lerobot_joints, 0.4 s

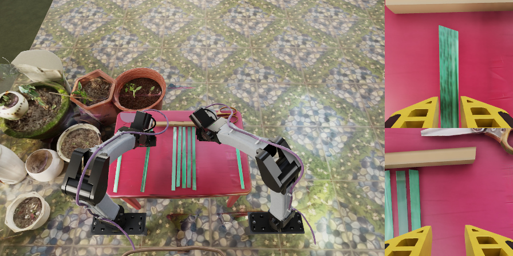R joints 41 113 80 -36 15 41, 365 -46 78, 44 5 -90, -3 -100 -7, 24. L joints -17 98 54 -24 -3 -15, 351 214 46, 38 -6 -92, -3 -100 5, 15. Camera -92 9 995, 47 1 -88, -1 -100 -1
{"right_j1.pos": 41.3, "right_j2.pos": 112.9, "right_j3.pos": 80.4, "right_j4.pos": -35.5, "right_j5.pos": 14.8, "right_j6.pos": 40.7, "right_grip.pos": 26, "left_j1.pos": -16.5, "left_j2.pos": 97.6, "left_j3.pos": 54.0, "left_j4.pos": -24.0, "left_j5.pos": -3.1, "left_j6.pos": -14.8, "left_grip.pos": 16}

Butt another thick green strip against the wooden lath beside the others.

{"right_j1.pos": 33.6, "right_j2.pos": 104.9, "right_j3.pos": 67.4, "right_j4.pos": -28.9, "right_j5.pos": 12.6, "right_j6.pos": 30.4, "right_grip.pos": 27, "left_j1.pos": -27.0, "left_j2.pos": 100.0, "left_j3.pos": 59.7, "left_j4.pos": -25.4, "left_j5.pos": -8.1, "left_j6.pos": -26.4, "left_grip.pos": 0}
